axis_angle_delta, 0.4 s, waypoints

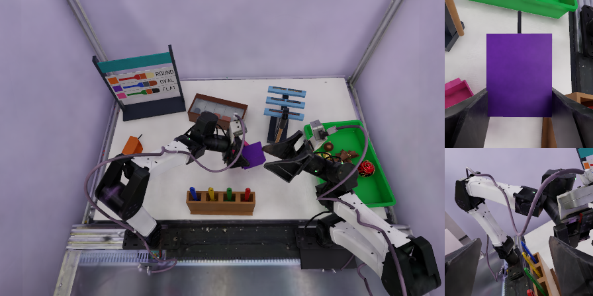R 171 -85 332, 28 88 37, 86 -6 -51, 83. L 258 -34 164, 1 -93 -35, -96 -10 26, 66. Camera -157 29 973, 48 2 -88, 0 -100 -3

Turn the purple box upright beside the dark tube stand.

right position: 1.4 0.5 -0.1; rotation: -0.03 0.62 -0.78 2.9; gripper: 8.4
left position: -1.4 4.0 6.6; rotation: -0.89 0.46 0.04 14.4; gripper: 2.5
